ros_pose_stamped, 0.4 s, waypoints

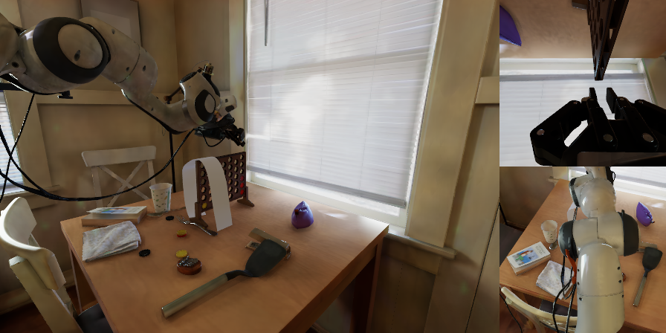R 888 245 288, 71 4 -71, -3 100 2, 21. Camera 184 -509 429, 69 69 -23, 70 -71 0
pose: {position: {x: 0.8880, y: 0.2455, z: 0.2880}, orientation: {x: -0.008, y: 0.924, z: 0.017, w: 0.382}}
gripper: {position: 0.0215}

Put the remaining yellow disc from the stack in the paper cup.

pose: {position: {x: 0.8107, y: 0.1740, z: 0.2746}, orientation: {x: 0.181, y: 0.954, z: 0.107, w: 0.212}}
gripper: {position: 0.0482}
